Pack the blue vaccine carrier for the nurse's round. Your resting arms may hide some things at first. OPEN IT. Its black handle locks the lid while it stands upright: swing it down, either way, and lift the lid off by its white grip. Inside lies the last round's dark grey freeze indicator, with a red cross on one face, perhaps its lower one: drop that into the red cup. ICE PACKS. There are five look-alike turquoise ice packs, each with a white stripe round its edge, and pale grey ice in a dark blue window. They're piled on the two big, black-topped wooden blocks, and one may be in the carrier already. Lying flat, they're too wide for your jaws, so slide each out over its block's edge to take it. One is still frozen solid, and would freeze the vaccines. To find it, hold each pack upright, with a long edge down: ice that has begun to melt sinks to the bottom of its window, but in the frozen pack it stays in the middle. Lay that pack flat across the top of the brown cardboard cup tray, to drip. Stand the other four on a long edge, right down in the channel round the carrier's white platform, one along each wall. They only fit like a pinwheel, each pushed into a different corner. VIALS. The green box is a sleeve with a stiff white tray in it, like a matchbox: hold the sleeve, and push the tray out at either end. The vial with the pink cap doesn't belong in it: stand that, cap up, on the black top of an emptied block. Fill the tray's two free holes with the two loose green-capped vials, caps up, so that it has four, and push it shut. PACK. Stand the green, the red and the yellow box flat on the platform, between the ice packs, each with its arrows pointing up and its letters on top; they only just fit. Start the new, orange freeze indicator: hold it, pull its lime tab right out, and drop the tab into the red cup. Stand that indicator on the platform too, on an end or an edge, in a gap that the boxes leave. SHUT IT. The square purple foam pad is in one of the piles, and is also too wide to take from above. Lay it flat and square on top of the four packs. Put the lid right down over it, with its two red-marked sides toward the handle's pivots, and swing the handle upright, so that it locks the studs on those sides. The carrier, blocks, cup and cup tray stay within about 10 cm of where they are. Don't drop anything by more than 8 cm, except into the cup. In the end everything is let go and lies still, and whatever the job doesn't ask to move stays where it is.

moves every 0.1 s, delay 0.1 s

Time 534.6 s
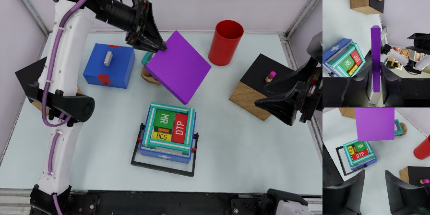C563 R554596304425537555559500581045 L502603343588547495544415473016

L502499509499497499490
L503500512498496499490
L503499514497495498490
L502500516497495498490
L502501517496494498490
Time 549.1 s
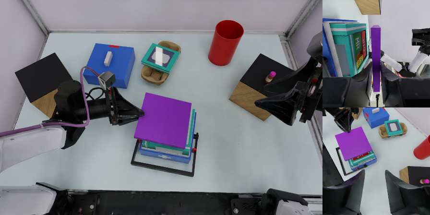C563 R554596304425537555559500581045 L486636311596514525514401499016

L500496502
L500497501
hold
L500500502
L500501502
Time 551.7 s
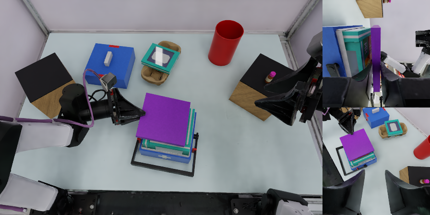C563 R554596304425537555559500581045 L486643314596512526514401497016

L499507494
L499504496
L500501498
hold
hold
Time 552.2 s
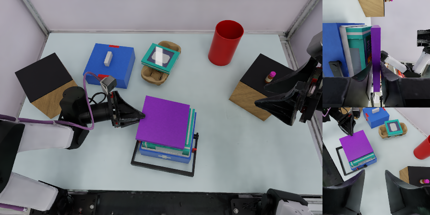C563 R554596304425537555559500581045 L486644313596513526514401497016

hold
L500501499500501500540
L500501499500501500540
L500501499499501500540
L500500499499500500508
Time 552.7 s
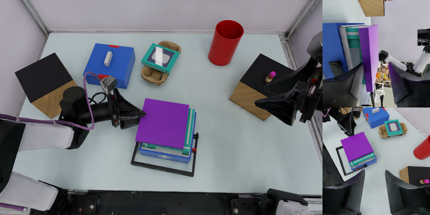C563 R554596304425537555559500581045 L486645313596513526514401497054

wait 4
L499500500500500500500
L499500499
L498504498
L497508497499501500500
L491504500501502500500
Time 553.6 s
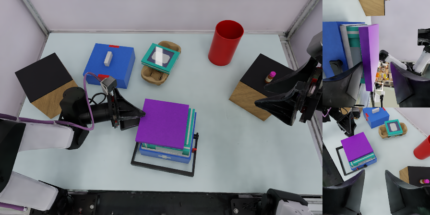C563 R554596304425537555559500581045 L486645312596513525514401498060

L485499504502503500500
L478502502504505502500
L475506499504507504500
L483497491518518510500
L491487483533529515500
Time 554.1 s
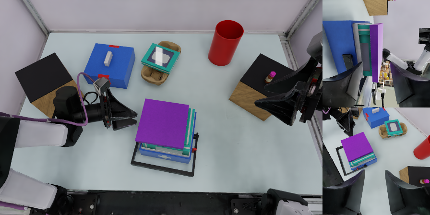C563 R554596304425537555559500581045 L477649313596516523518402495060

L498481483544537519500
L498486482549541522500
L498494481551545526500
L498495483556549529500
L499496485562553532500
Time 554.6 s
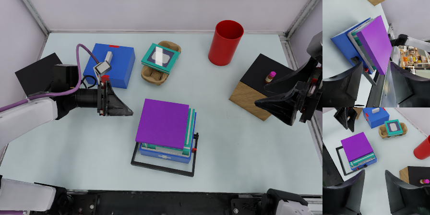C563 R554596304425537555559500581045 L477642316596525508526416452060

L497497488568555535500
L496504489571557537500
L495511490571557537500
L498522490562551534500
L500531490551543529500
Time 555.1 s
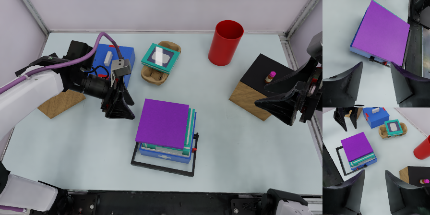C563 R554596304425537555559500581045 L479641316585553492510471405060

L499530490530528520500
L497524490513514512500
L495514495504505506500
L498506496502502504500
L499502497
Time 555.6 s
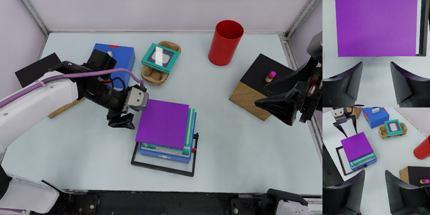C563 R554596304425537555559500581045 L480650312570571488483500401060

L500501496
L499501496
L500500495
L500500495
L500500495
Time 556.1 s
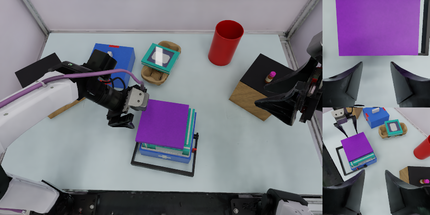C563 R554596304425537555559500581045 L480650313569572489482501402060

L499499496
L499499498
L499499498
L499499498
hold
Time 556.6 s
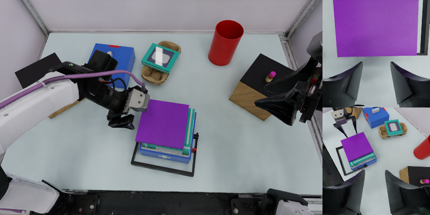C563 R554596304425537555559500581045 L480650312568572488482501402060

hold
L507499501
L513499502500499499500
L517498502
L518497503
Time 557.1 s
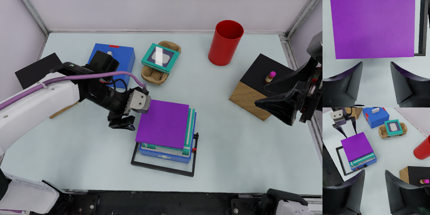C563 R554596304425537555559500581045 L482650310568572487480501402060

L517497506501497498500
L518497507501497498500
L516498505500498499500
L514500501
L510501502
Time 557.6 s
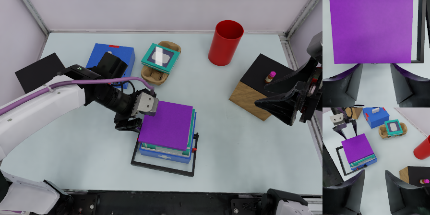C563 R554596304425537555559500581045 L486650309568572486480501402060

L508500505
L505500506
L504501506
L504500506
L504501506
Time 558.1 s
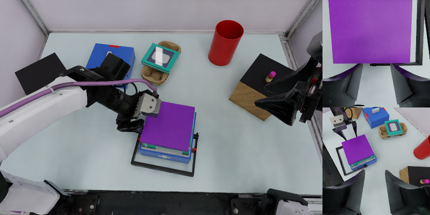C563 R554596304425537555559500581045 L487650308568572486480500402060

L504501505
L503501504
L502501503
L501502502
L501502501
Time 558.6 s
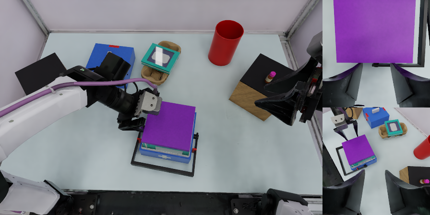C563 R554596304425537555559500581045 L488650310569572488482501402060

hold
hold
hold
L500498500
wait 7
L493494500
L487489500500501499500
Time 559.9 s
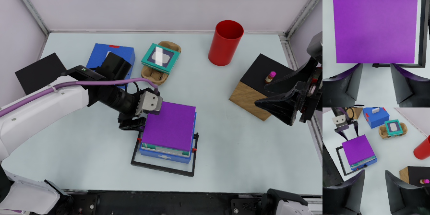C563 R554596304425537555559500581045 L488650310568572488482500402060

L486475499499501500500
L486464497
L491455496
L493454494
L494465493
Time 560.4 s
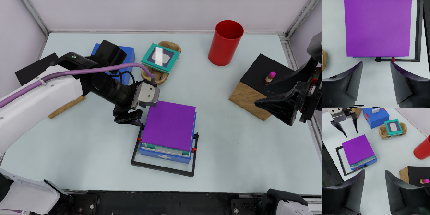C563 R554596304425537555559500581045 L486640312568572488481501402060

L494476494
L494488494
L495495495
L496497496
L497498498
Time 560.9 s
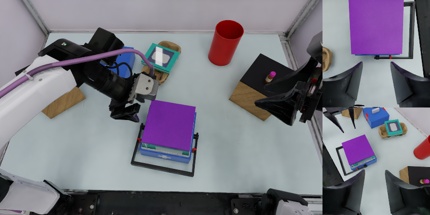C563 R554596304425537555559500581045 L486633311567573487481500402060

L497498499
L497498500
L498498500
L499498499
L501498498
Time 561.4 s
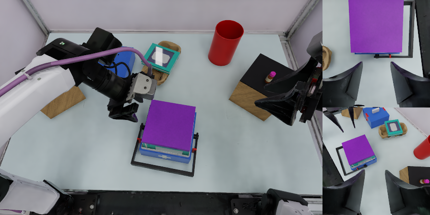C563 R554596304425537555559500581045 L485633311567573487481500402060

L501498498
L501499498
hold
hold
hold
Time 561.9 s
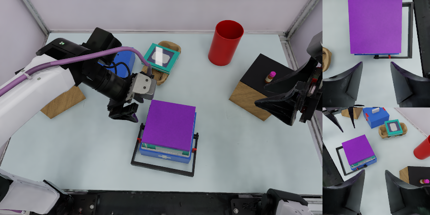C563 R554596304425537555559500581045 L485633311568572486480500402060

L496499514503491498476
L492499528506482496476
L479503551507467493483
L469507570508456491500
L461514584507449491500
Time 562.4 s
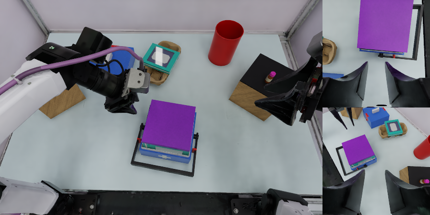C563 R554596304425537555559500581045 L481633317573569500496503400036

L458517590507445491500
L457516591508444491500
L455513591509443490500
L453507594511442489500
L451504596511441488500
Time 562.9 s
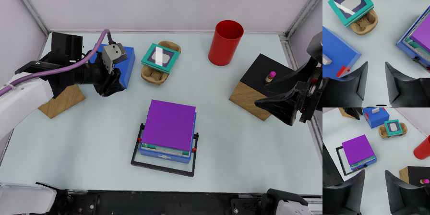C563 R554596304425537555559500581045 L464639346562559551560506420036

L450508592510442489500
L449511586509443489500
L454510574509449490500
L458505566509455492500
L468500550508467495500
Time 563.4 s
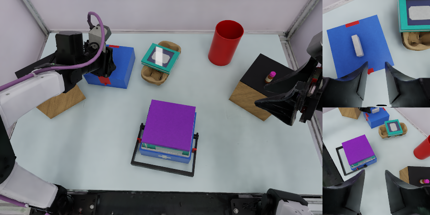C563 R554596304425537555559500581045 L452648368533555577592501460036

L477500535507476497500
L483499523506483498500
L487499517505488499500
L489498515505490500500
L490498514504491500500
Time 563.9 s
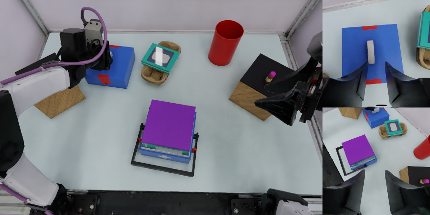C563 R554596304425537555559500581045 L447650375520553582597499477036

L490498514504492500500
L491498514504492500500
L492498512504493501500
L493496509504495501500
L496494506503497500500
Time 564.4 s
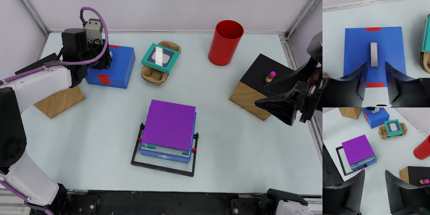C563 R554596304425537555559500581045 L446651377515552584598499482036

L498495504
L500497501
L500501499
L501503498
L501503498
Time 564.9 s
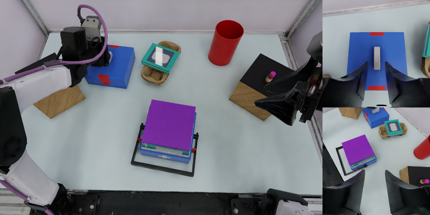C563 R554596304425537555559500581045 L445649379513549586599500485036

L501503498
L501503498
L501502498
L501503498
L501502498
L501503498
L502505507501501500500
L504507516503501500500
L505514521503501500500
L505515523503501500500
L504515516502501500500
L503514510501501500500
L503505506
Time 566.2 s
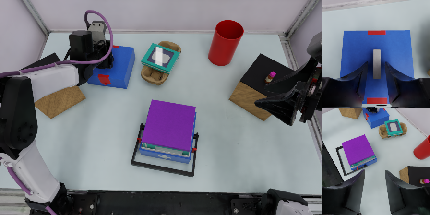C563 R554596304425537555559500581045 L445658383513552584599500485036

L503499506
L502498504
L502498503
L502498503
L502498503
L502498503
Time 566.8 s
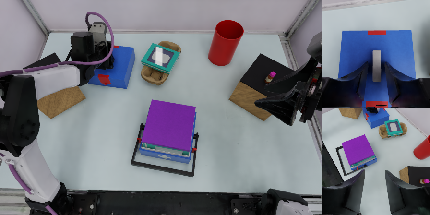C563 R554596304425537555559500581045 L446659384513551585599500485036

L502498502
L502498502
L502499501
L501499501
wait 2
L500499500500500500464
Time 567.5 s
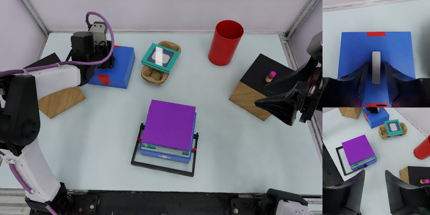C563 R554596304425537555559500581045 L446659385514550585599500484036

L500499500500500500464
L500499500500500500477
L500499500500500500485
L500499500500500500485
L500499500500500500485
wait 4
L500485499
L500472499
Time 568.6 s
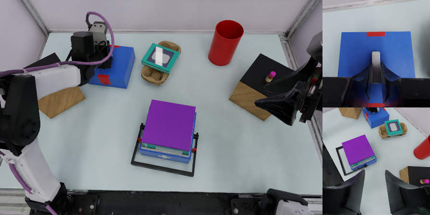C563 R554596304425537555559500581045 L446659385514551585599500484016

L502458497499501501490
L503445495
L509430488501506501490
L515420481502510500490
L529426461501521500490
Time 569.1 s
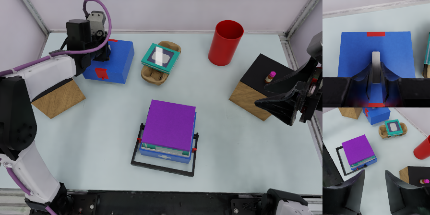C563 R554596304425537555559500581045 L447645385515553584598500482016

L540437443499530500490
L553450426498539501490
L561459419498544501490
L564464416499547501490
L564469414499548501490
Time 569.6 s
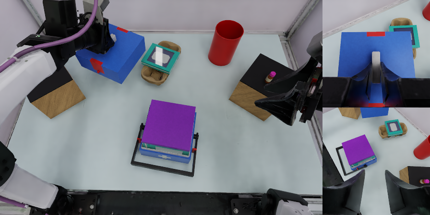C563 R554596304425537555559500581045 L463620366547549573584501445016

L562477412499548501490
L561480411499548501490
L561484411499549500490
L561487412499549500490
L560491412500549499490
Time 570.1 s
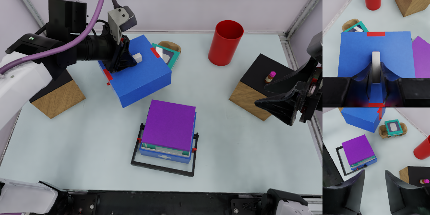C563 R554596304425537555559500581045 L483614341576551541547501412016

L558495411500549499490
L555507416500546498490
L552519423500543498490
L536531446498531499490
L521538465497520500490
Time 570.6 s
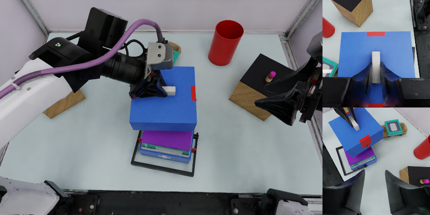C563 R554596304425537555559500581045 L506613313587549497493505400016

L505537479495510501490
L498531488495504501490
L500519490496503500490
L500511490496503500490
L500507491497503499490
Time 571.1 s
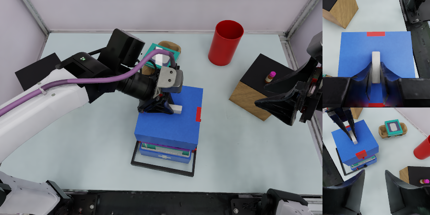C563 R554596304425537555559500581045 L509623308585551487483503401016

L500506490496503499490
L500507490496503500490
L500507490496503500490
L499507490496502500490
L499505492497502500490
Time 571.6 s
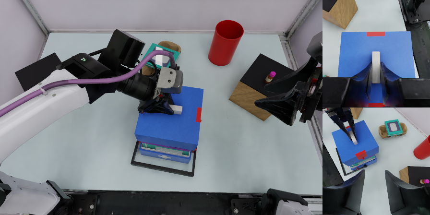C563 R554596304425537555559500581045 L509624307585551485482501402016

L500502494
L501497498
L500497499
L500497500
L500498500
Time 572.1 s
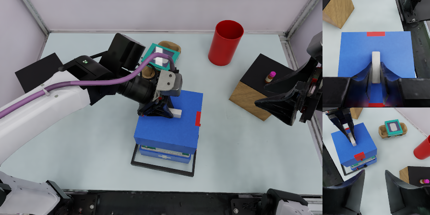C563 R554596304425537555559500581045 L509626306585551484481499402016

L500498500
L499498501
L500498500
L500498500
hold
L500498501
L500498501
L499498501
L500499501
L501501502501500499490
L501504502
L501507503
L501511502
L500516501
L500519500
L501520501
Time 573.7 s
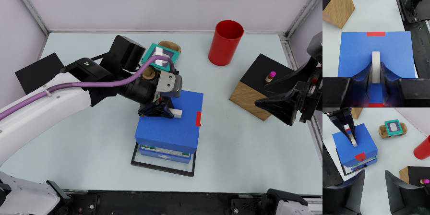C563 R554596304425537555559500581045 L509628306585550484481500402016

L502522501501500499490
L502523502
L501525501
L501524502
L502521502
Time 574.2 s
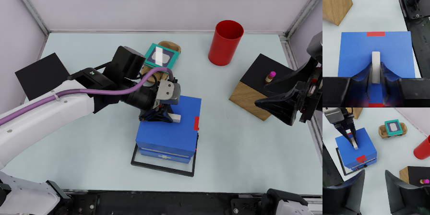C563 R554596304425537555559500581045 L509634306585550484481501402016

L502520502
L501519502
L501520502
L500520500498500501490
L500519499497500502490
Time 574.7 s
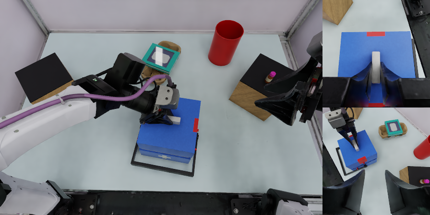C563 R554596304425537555559500581045 L509638306586549485481503402016

L500517499497500502490
L500516500497500502490
L500516500497500502490
L499516500497500502490
L500516500497500502490
L500516500497500502490
L500514499497500502490
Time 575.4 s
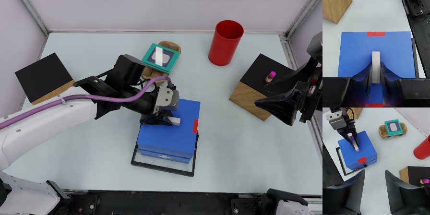C563 R554596304425537555559500581045 L509640306586549484481502402016

L500508499
L500504500
L499504500
L499504500
L500504500
L500504500
L499503500
L499504501
L499504501
L499503500
L499503500
L499503500500500501525
L499503500500500501525
L499503500500500501523
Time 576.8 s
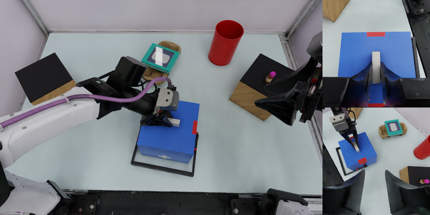C563 R554596304425537555559500581045 L509642306586549484481501402027

L497504498
L496504497498499503500
L496504497498499503500
L496504497
L496500498499500502500
L497495498
L491489498
L485483497
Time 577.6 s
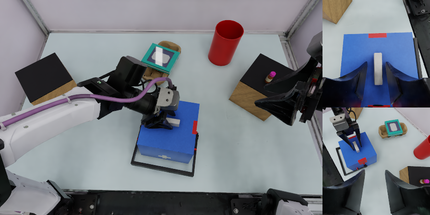C563 R554596304425537555559500581045 L509642307586548484481502402040

L480474499
L476464502
L480464507
L487465509504499496500
L496469506505500495500
